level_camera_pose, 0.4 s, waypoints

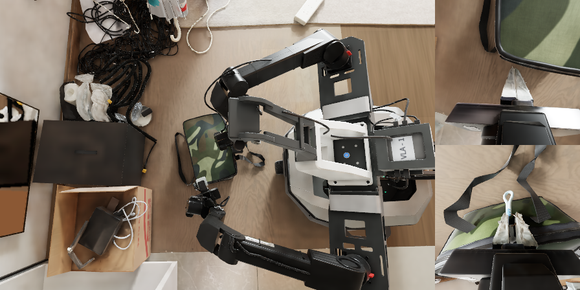R 83 1085 190, 0 99 -15, 5 -15 -99, 11. L -54 1092 3, -18 87 47, 93 0 36, 0. Camera 1193, 0 98 18, 100 0 0
R521771298500599485505485401011 L486773251482587547593500536000

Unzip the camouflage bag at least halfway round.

R521771298500599485505485401000 L487773251482587546593500536000
